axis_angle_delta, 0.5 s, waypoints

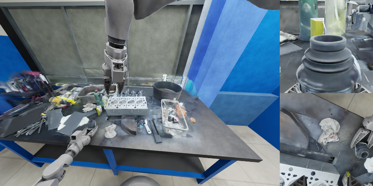R 433 169 447, 25 25 -93, -36 92 15, 52. L 513 449 24, 97 1 -26, 1 -100 0, 67. Base. Camera 51 26 665, 86 -1 -50, 0 -100 2

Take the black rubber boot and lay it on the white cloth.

right rotation: 0.27 -0.96 0.04 0.1; gripper: 5.2
left position: -0.1 0.1 -0.6; rotation: -0.33 -0.04 -0.94 0.1; gripper: 5.9
base: 0.0 0.0 0.0
